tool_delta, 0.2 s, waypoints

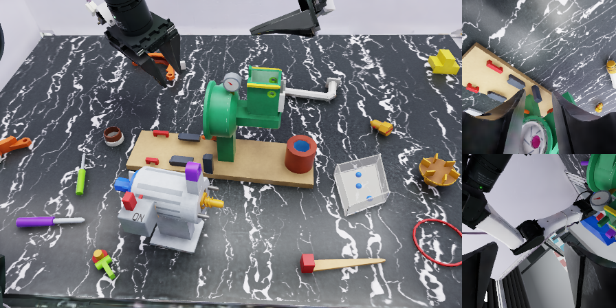R 23 205 463, -90 43 2, 33 72 -62, 83. L -126 367 534, 13 97 19, 69 -22 69, 33. Camera 483, -1 74 67, 100 2 0

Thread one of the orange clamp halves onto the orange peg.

R500500500500500500499 L524518512493528518501
